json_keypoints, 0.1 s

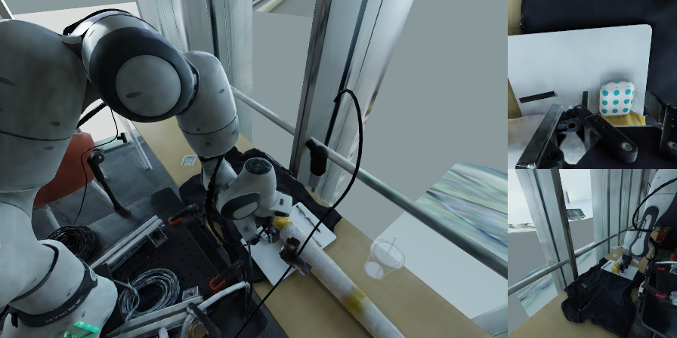R 511 -41 54, 9 -2 -100, 9 100 -1, 74. Camera 210 -383 804, 43 58 -69, 81 -59 0
{"arm": {"points": [500.7, -38.3, 173.8, 506.9, -87.5, 54.9, 515.2, 6.0, 53.7]}}

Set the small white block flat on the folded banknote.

{"arm": {"points": [507.9, -38.8, 156.6, 515.6, -86.3, 37.0, 523.7, 7.3, 37.3]}}
